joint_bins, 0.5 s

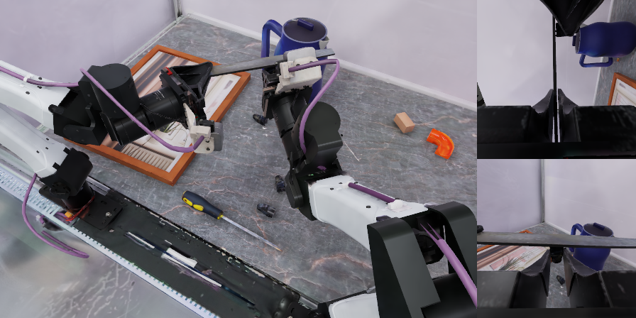R joints 45 75 33 59 1 -4, 295 -10 288, 68 67 28, 69 -73 6, 19. L joints -73 55 33 24 -47 91, 225 80 304, 90 -44 1, 1 -1 -100, 5. Camera -205 -227 716, 54 31 -78, 50 -87 0

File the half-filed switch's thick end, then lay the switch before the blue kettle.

145 128 128 127 126 153 0 128 127 128 127 128 128 0
